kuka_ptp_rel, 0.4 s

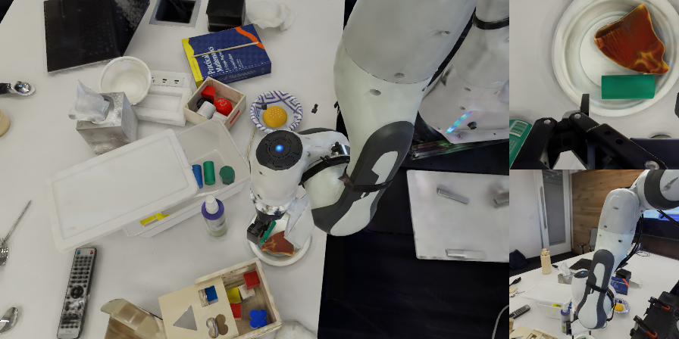R joints 42 42 -4 -132 22 174 46, 397 269 73, 0 0 -100, 49 87 0, 80. Camera 410 547 894, 3 -45 -89, -100 -8 0

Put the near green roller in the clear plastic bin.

PTP_REL {A1 5.24, A2 5.64, A3 -2.36, A4 1.60, A5 1.44, A6 6.69, A7 2.37}
GRIP(80.4)
